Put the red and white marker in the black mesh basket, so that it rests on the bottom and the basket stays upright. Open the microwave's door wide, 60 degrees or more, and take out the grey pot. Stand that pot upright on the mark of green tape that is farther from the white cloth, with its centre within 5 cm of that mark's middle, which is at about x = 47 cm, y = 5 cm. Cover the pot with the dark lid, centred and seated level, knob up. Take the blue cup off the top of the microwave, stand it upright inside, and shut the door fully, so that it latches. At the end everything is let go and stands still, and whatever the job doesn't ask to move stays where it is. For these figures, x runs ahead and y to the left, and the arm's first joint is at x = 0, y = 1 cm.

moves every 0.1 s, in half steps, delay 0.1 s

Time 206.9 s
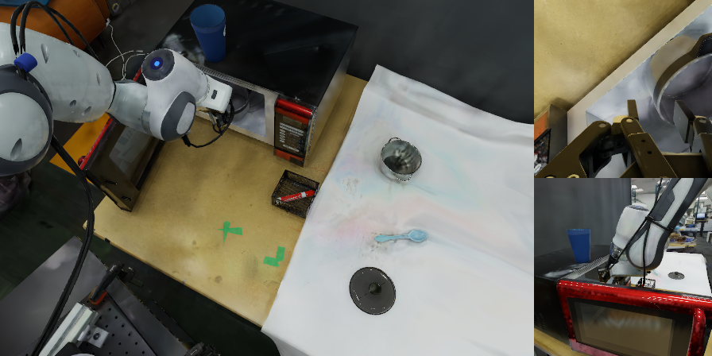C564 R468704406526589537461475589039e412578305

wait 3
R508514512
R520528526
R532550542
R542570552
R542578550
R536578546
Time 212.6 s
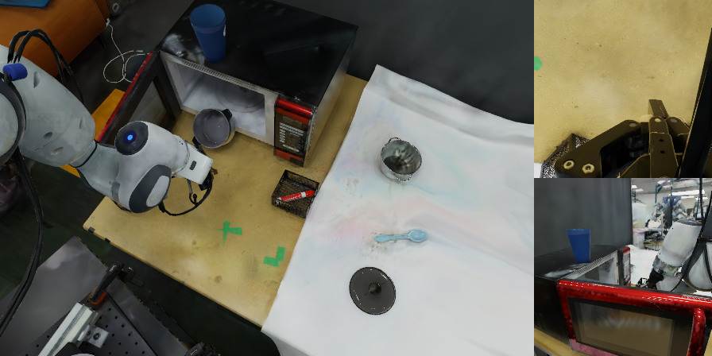C564 R459717363529592527472481594000e410569300

R526496542500472494540
R532492576500448490536
R538488602502432486526
R542488614504426484516
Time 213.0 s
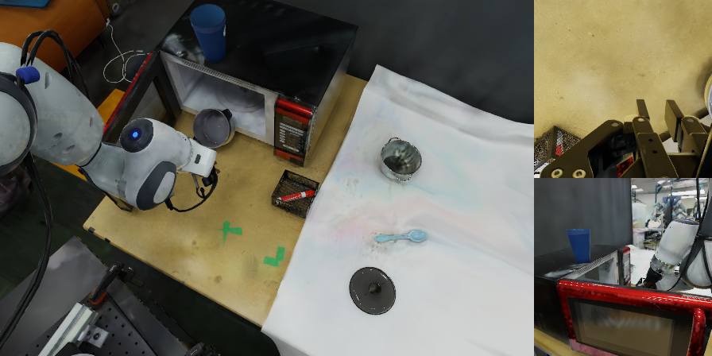C564 R460716368526591531457482589028e414569299

R542492614504426484506
R538500600504434486500
R532508588502444488500
R526514572502454490500
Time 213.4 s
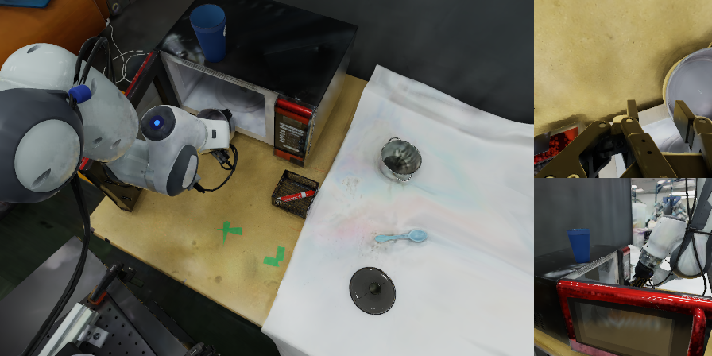C564 R464712382519589541428484567039e426571297

R522514562500462492500
R518516544500476494500
R516518530498486496500
R512518518498494498500
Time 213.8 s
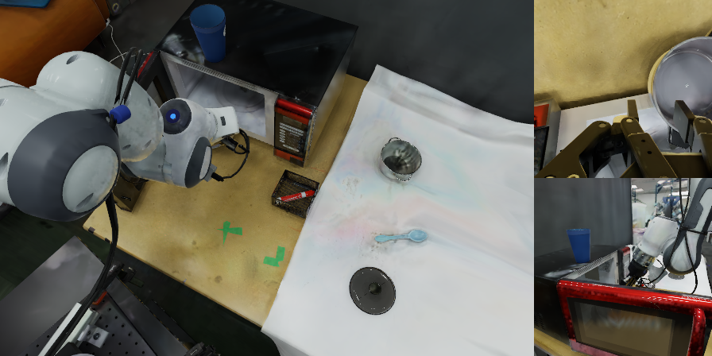C564 R466711389514588545417486554039e434573296

R508518514
R510518512
R512516510
R512514508
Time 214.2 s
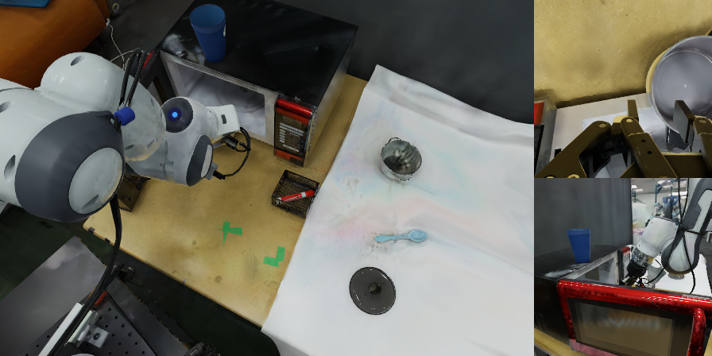C564 R466712390513588545416486553039e435574296

R510512506
R506506504
hold
hold
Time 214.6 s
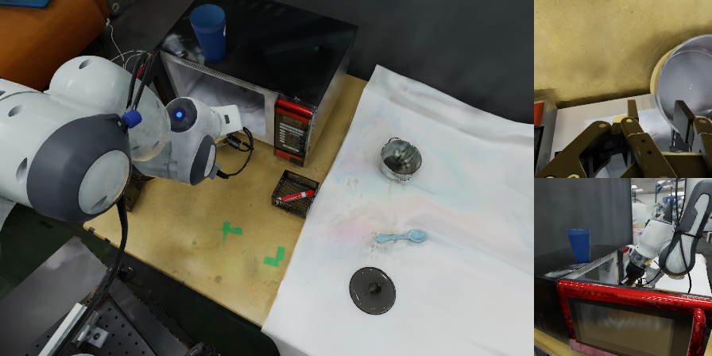C564 R467714391514588545416487552039e436576297

R498496498
R498498496
R498498496
R498498496
R498498496
R498498496
R498498496
R498498496
R498498496
R498498496
R498498496
R498496498
R498496498
R498496498
R500496498
R496520514502498498500
R494544528504498498500
R496566540
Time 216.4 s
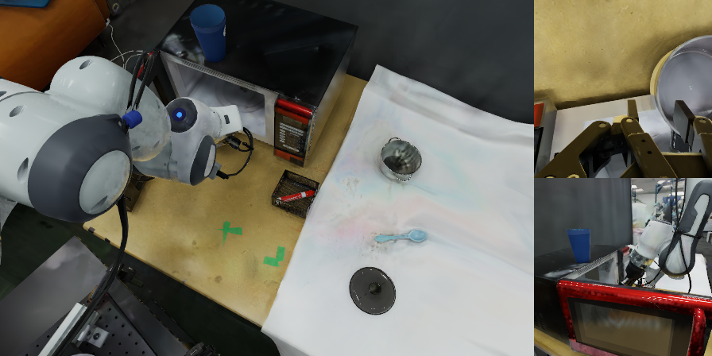C564 R467715391513589545416487552039e436577298

R502584552506498496500
R510584554506500496500
R516578554506500496500
R518556544506502496500
